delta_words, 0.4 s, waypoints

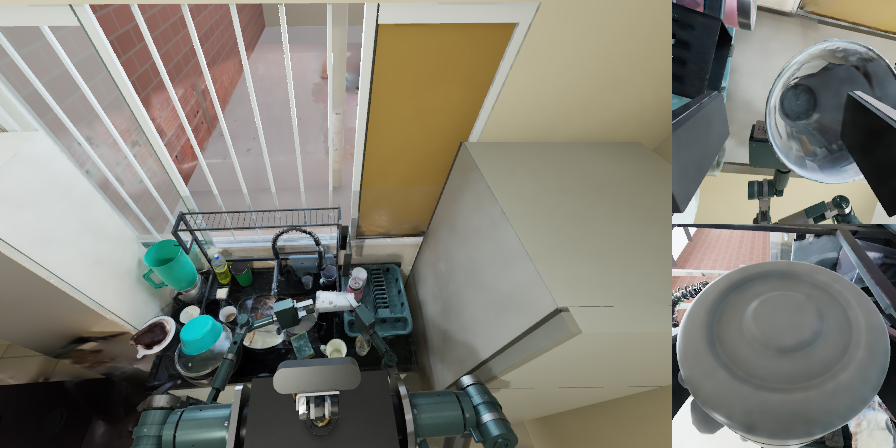R 68 1154 531, -53 8 85, 5 100 -6, 74. L -104 1197 529, 95 -6 31, -12 -98 16, 57. Camera 1544, 1 76 65, 100 -1 0

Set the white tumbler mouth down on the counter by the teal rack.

R right 6 up 18 tipright 1 close 41 L left 8 up 18 tipleft 1 open 23
